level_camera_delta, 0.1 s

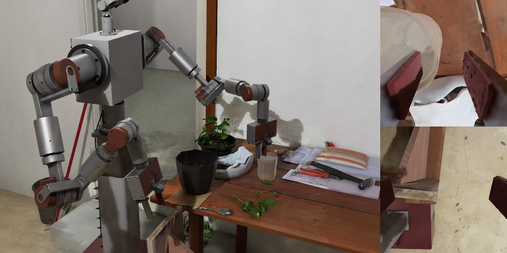R -118 778 1321, 26 96 -6, -34 3 -94, 84. L 322 807 1844, 1 100 0, -77 1 -64, 34. Camera 940, 0 34 94, 100 0 0

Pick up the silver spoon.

R500500500500500500500 L483456499500499500501
